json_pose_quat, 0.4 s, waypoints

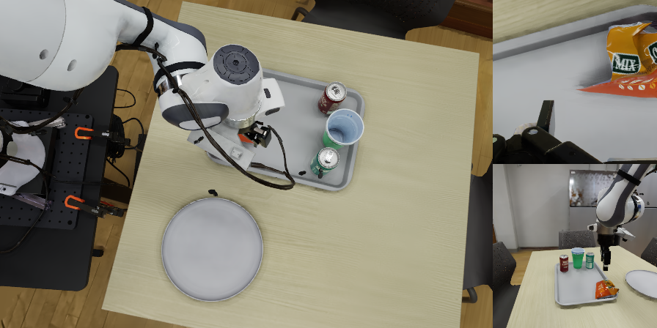R 550 89 136, 1 -4 -100, -91 41 -3, 86. Camera 575 -156 985, -1 20 -98, 100 7 1
{"arm": {"position": [0.550, 0.089, 0.136], "rotation": [0.006, 0.542, -0.840, 0.020], "gripper": 0.086}}

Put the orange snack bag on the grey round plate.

{"arm": {"position": [0.502, 0.072, 0.135], "rotation": [0.002, 0.556, -0.831, -0.002], "gripper": 0.087}}
